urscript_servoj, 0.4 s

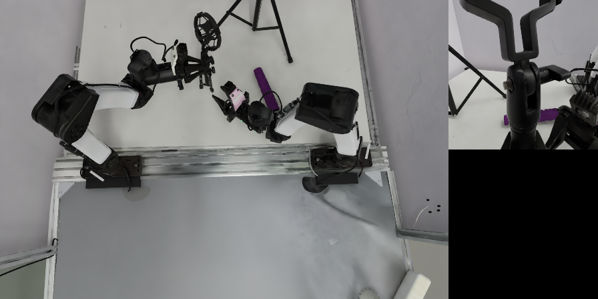R joints 70 118 37 73 23 4, 226 18 109, 69 71 -14, -72 69 1, 38. L joints -36 96 36 59 45 -2, 271 61 215, 17 -98 -3, -98 -17 4, 17. Camera -167 13 990, 22 0 -98, -4 -100 0
servoj([1.2194, 2.0615, 0.6521, 1.2693, 0.4052, 0.0649]) # right
rq_move(154) # right
servoj([-0.6235, 1.6816, 0.6276, 1.0363, 0.7768, -0.0306]) # left
rq_move(208) # left

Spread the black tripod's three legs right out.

servoj([1.2735, 2.1264, 0.7064, 1.2137, 0.5615, 0.1116]) # right
rq_move(157) # right
servoj([-0.6250, 1.6721, 0.6189, 1.0477, 0.7750, -0.0185]) # left
rq_move(255) # left
